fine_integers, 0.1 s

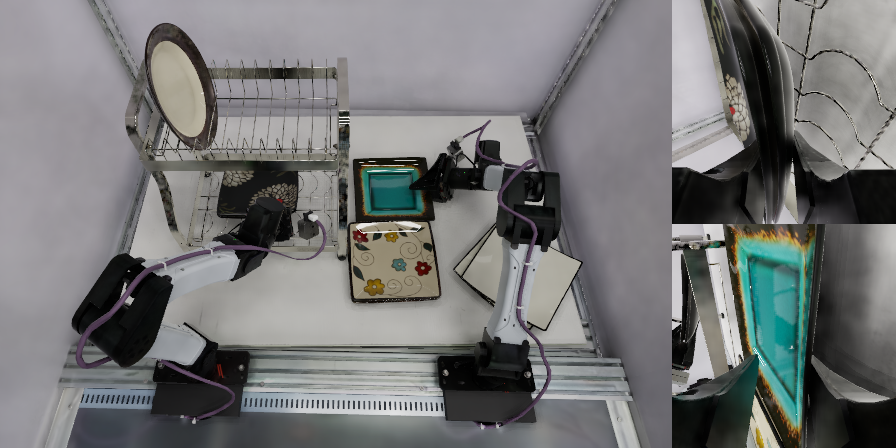R 477 -192 28, 32 85 -42, 2 -45 -90, 39. L 346 201 104, 79 -8 -60, -61 -8 -79, 18. Camera -176 8 968, 50 2 -87, 2 -100 0
47720,-19164,2823,-20087,1900,-3440,3950,34591,20130,10358,-17402,16600,-9425,1829

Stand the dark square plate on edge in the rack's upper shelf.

47621,-19193,2463,-20226,1890,-3461,0,33389,20168,9655,-17796,17012,-9068,3600
